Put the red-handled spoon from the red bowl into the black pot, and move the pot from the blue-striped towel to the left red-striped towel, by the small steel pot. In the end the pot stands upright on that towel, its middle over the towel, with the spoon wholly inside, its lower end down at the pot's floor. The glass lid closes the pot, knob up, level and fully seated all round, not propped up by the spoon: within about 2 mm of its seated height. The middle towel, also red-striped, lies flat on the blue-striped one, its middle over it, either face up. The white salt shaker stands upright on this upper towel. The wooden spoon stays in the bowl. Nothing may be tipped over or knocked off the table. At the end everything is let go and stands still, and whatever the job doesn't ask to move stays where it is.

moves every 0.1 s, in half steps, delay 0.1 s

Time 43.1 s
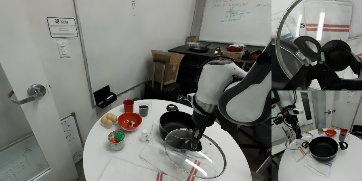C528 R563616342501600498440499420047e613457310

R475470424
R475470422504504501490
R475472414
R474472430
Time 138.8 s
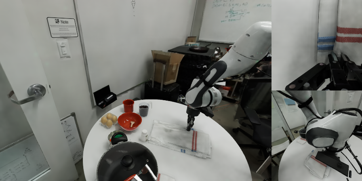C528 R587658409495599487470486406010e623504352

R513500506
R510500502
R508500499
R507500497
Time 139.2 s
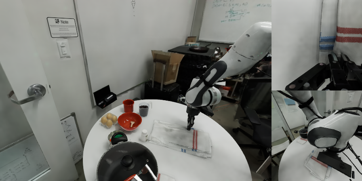C528 R588658410496599487471487405010e623505352

R505500497
R503500496
R503500496
R501500496
R501500496
R501500496
R501500496
R501500496
R501500496
hold
R501500496500500500525
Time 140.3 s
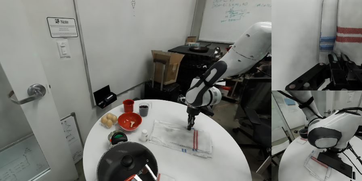C528 R588658410497599487471486405010e623505352

R501500496500500500525
R501500496500500500524
R497498495500500502514
R494498497502500502505
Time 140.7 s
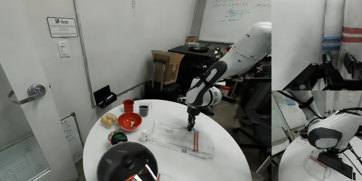C528 R589659410497599486471486405035e623505352

R496498499
R496498499
R496498499
R496498499
R496498499
R496498499
R496498499
R496458499
R496420499
R494376499
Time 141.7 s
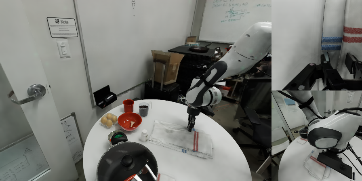C528 R589657409497599486471486405034e624501352

R489338502
R489356502502500502505
R462366485504502501505
R434382470504506501500
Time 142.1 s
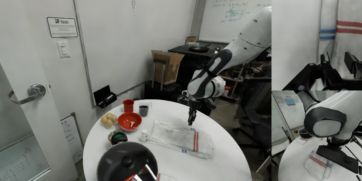C528 R587642411495599488471487405039e623492350

R412414460506508501505
R400438457506512501505
R399456463508514501500
R401468472510514502506
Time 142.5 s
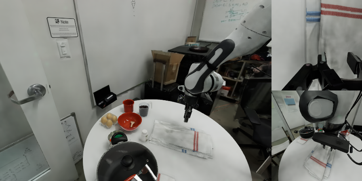C528 R574635405495599489469488406045e620486345

R402472480511516504506
R401472488511516504505
R396474493511516504505
R391476496511516506505
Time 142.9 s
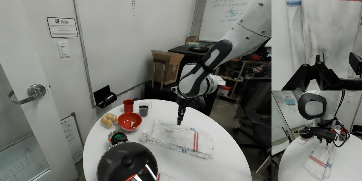C528 R562634399495600492465491407051e614486340

R387480498513516506500
R385486497513516506506
R383488497513518506506
R383490497513516508505
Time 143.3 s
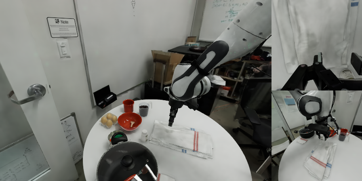C528 R549633395494600496461494408062e608488335

R381490497513516508505
R381488497513516508505
R386488500511516508500
R406486503509514508500
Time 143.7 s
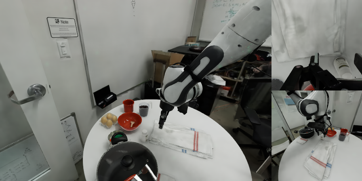C528 R535633391493600501457498410067e603492330

R416486505509512508505
R426486505507512507505
R432484506505512507500
R436484505505510507500
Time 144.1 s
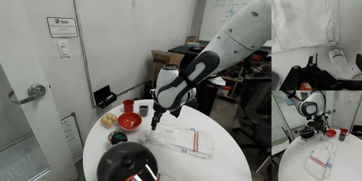C528 R527634390491600504455500411072e599496327

R442482504503510507500
R446482504503508505500
R451482503503508505500
R453480502501508504500
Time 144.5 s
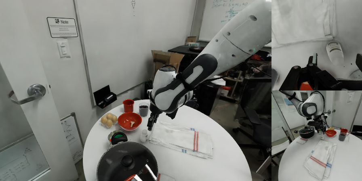C528 R523634390490599506453501412072e598498325

R453480500501508504500
R455480500501508504500
R461480501499506504500
R467480502500506502500
